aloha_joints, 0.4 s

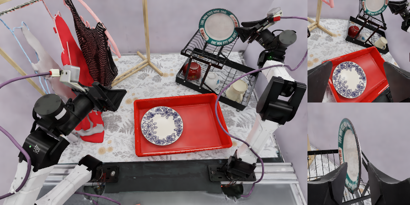R joints -21 121 96 51 -58 15, 574 -364 347, 75 62 24, 60 -78 15, 37. L joints -27 36 61 -29 4 -27, 202 168 392, 86 -51 -6, -43 -78 45, 91. Camera -128 22 850, 52 2 -86, 0 -100 -3
[-0.465, 0.630, 1.069, -0.503, 0.078, -0.473, 1.00, -0.367, 2.112, 1.683, 0.896, -1.005, 0.254, 0.40]

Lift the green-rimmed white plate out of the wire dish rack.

[-0.465, 0.630, 1.069, -0.503, 0.078, -0.473, 1.00, -0.321, 2.191, 1.760, 0.837, -0.951, 0.194, 0.33]
